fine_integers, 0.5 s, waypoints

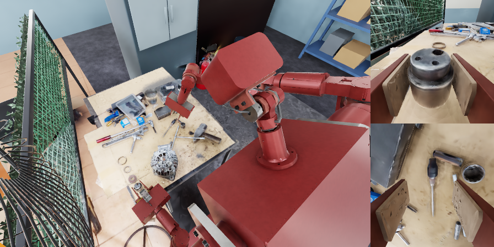R 564 -96 95, 26 10 -96, -88 -39 -28, 41. L 353 259 58, 97 16 -18, 16 -99 0, 34. Camera 54 220 851, 46 -35 -81, -60 -80 0
56371,-9634,9513,-24332,15897,-2413,4087,35326,25914,5779,-23320,-1834,-19394,3360

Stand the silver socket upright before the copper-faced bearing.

56372,-9637,9513,-24340,15851,-2371,4125,35529,26211,3121,-23267,-1854,-19402,0
